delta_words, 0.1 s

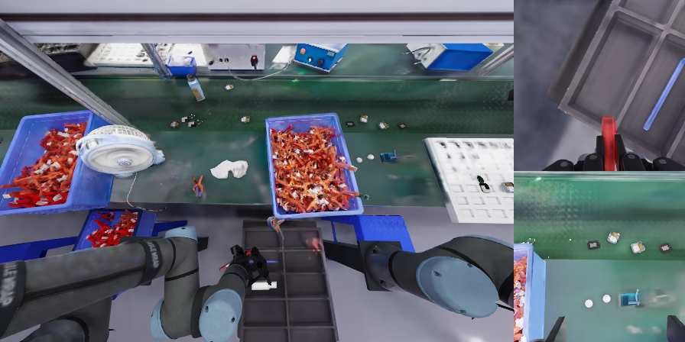R 543 211 245, 2 87 49, 100 -2 0, 88. L -52 670 -99, 8 98 20, 48 14 -87, 13. Camera 648, -1 93 37, 100 1 0

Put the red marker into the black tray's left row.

R open 1 L right 73 down 52 away 24 tipaway 1 cw 15 tipleft 1 close 13
